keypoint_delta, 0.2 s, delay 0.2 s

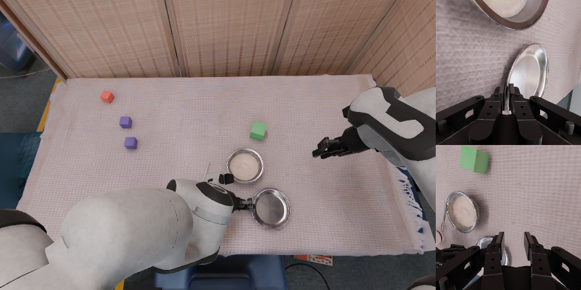R 327 705 272, -42 91 0, 91 42 0, 28. L 106 832 126, 70 71 0, 71 -70 1, 5. Camera 858, 0 92 39, 100 0 0

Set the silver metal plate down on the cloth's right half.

R467514500497499499505503500 L499499500510490498489511498
